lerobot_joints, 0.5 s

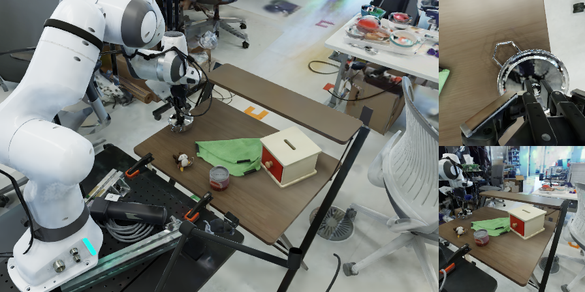R joints 19 49 5 -99 -9 148 40, 598 269 45, 0 1 -100, 19 98 1, 17. Camera -147 -630 939, 54 50 -67, 68 -73 0
{"j1.pos": 18.6, "j2.pos": 48.7, "j3.pos": 5.2, "j4.pos": -99.0, "j5.pos": -9.0, "j6.pos": 148.4, "j7.pos": 40.3, "grip.pos": 20}

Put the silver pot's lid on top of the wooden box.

{"j1.pos": 14.0, "j2.pos": 35.6, "j3.pos": 6.7, "j4.pos": -105.9, "j5.pos": -7.6, "j6.pos": 142.0, "j7.pos": 36.1, "grip.pos": 1}
